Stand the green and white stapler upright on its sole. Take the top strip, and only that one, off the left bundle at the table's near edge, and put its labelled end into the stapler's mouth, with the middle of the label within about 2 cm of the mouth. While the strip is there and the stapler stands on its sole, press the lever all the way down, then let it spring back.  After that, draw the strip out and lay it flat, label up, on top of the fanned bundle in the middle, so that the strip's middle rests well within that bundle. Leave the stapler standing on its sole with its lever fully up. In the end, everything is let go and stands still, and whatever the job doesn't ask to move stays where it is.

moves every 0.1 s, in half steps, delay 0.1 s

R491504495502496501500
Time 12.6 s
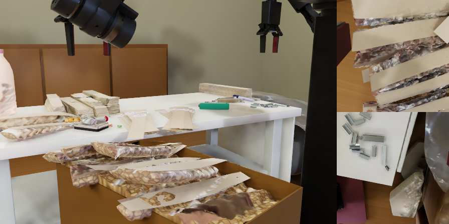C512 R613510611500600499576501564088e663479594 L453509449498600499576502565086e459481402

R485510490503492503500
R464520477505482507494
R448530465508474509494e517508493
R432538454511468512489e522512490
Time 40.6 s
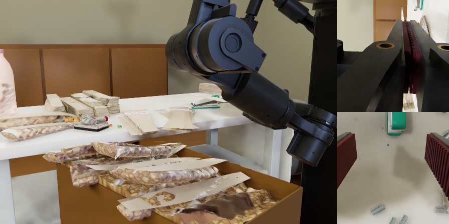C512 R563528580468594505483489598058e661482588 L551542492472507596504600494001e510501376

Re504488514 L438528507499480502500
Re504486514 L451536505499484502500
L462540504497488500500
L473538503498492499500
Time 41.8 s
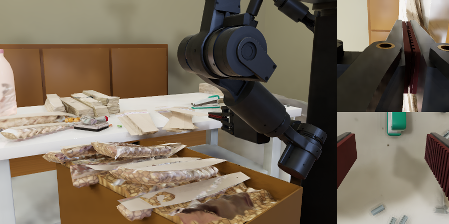C512 R563528580467594505483489598058e661480591 L535553494456508589504600493001e515503381

hold
hold
hold
hold
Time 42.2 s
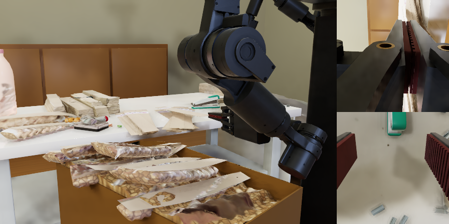C512 R563528580467594505482489598058e661480591 L535553494456508589505600493001e515503382

L500502500498498499514
L500504500497498497505
L502508501493500496505
L500514500490500496500
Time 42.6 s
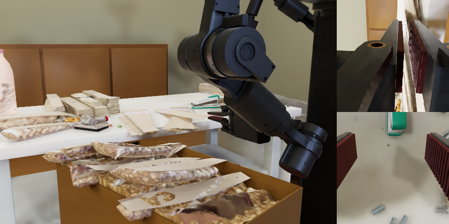C512 R563528580467594505482489598058e661480591 L535553494456510589506600492005e515503381

L498518499488500495506
L498518499487500494506
L498516499485500492511
L498516499484500491509e479498500
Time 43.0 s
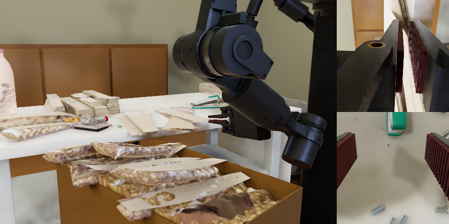C512 R563528580467594505482489598058e661480591 L535556494456519588509598483008e513502380

L500516500484500491512e480498501
L500514500484500491508
L505508491488498492510
L507504483491498495507
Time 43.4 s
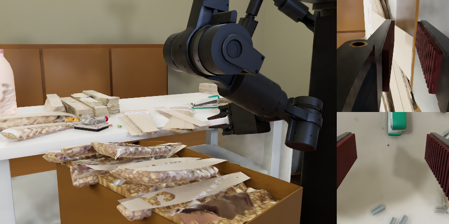C512 R563528580467594505482489598058e661480591 L535559494458532585515595472020e510502378

L512500474495500496507
L516496469498500499505
L516488466498500499509
L518478468498500499508e498496487
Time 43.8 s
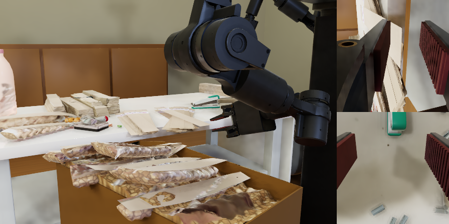C512 R563528580467594505483489598058e661480591 L538559489458535584517594469027e510501375

L515458471500500500516e494496489
L514440475500500500513
L511444478498500499517
L509450481500500497511
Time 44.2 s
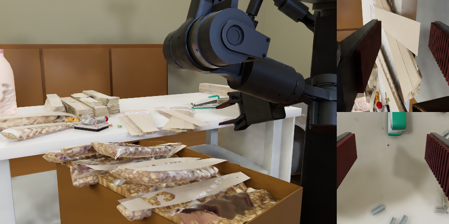C512 R563528580467594505483489598058e661480591 L541550483458536584517593469043e509500372

L506464487500500500510
L502478491500500500505
L501492496
hold
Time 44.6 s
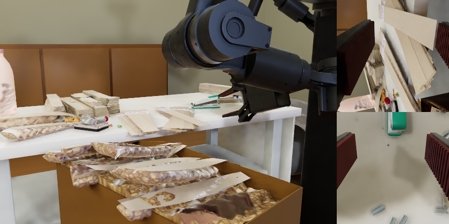C512 R563528580467594505483489598058e661480591 L542543481458536584517593469053e509499369

hold
hold
hold
hold
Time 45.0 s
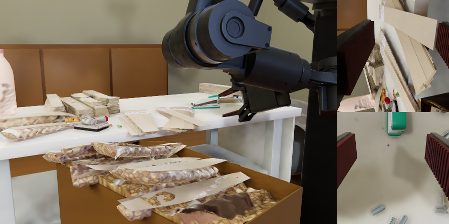C512 R563528580467594505483489598058e661480591 L542543481458536584517593469053e509499369

hold
hold
hold
hold
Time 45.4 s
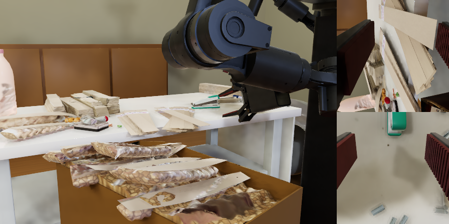C512 R563528580467594505483489598058e661480591 L542543480458536584517593469053e509499369

hold
hold
hold
hold
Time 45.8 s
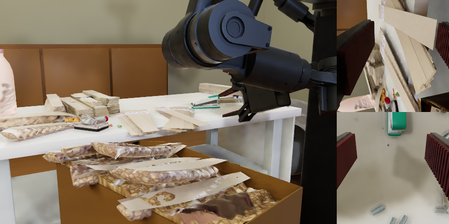C512 R563528580467594505483489598058e661480591 L542543480458536584517593469053e509499369

done
